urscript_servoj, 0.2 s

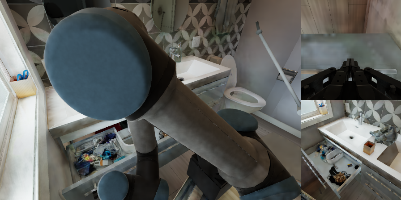R joints -122 -42 139 -204 -115 234, 199 379 -116, 50 0 -87, 0 100 0, 1. Camera -154 398 522, 71 -44 -55, -53 -85 0
servoj([-2.1228, -0.7323, 2.4277, -3.5631, -2.0122, 4.0926])
rq_move(251)

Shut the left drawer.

servoj([-2.1533, -0.7252, 2.4179, -3.5745, -2.0031, 4.0611])
rq_move(255)
